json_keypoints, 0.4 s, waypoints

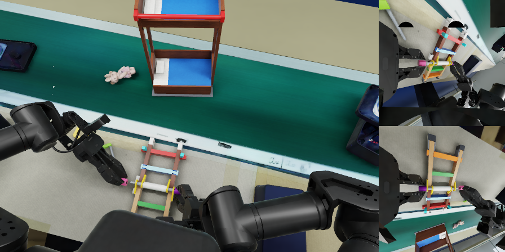R 241 15 40, 42 43 -80, 87 6 49, 20. L 236 218 40, -41 -74 -54, -77 -4 64, 22. Camera 126 -43 881, 38 10 -92, 25 -97 0
{"right": {"points": [189.9, -36.7, 135.8, 223.3, 14.4, 30.5, 258.0, 16.6, 50.2]}, "left": {"points": [284.6, 306.5, 104.1, 219.7, 217.0, 53.1, 251.7, 218.8, 26.3]}}

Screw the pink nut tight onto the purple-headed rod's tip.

{"right": {"points": [189.6, -37.2, 135.5, 231.4, 14.4, 35.1, 248.8, 15.5, 44.9]}, "left": {"points": [288.7, 294.0, 104.2, 232.5, 204.9, 45.9, 247.8, 205.8, 33.1]}}
